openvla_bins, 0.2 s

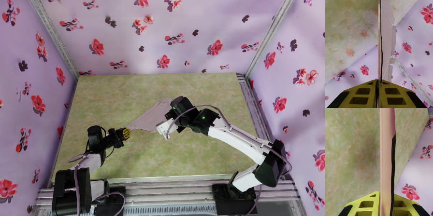R 27 47 871, -48 0 88, -50 -82 -28, 2. L -173 117 962, 69 -35 63, -33 -93 -16, 1. Camera 986, 1 -55 -84

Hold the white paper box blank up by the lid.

130 128 129 128 129 128 0 128 129 128 128 129 129 94
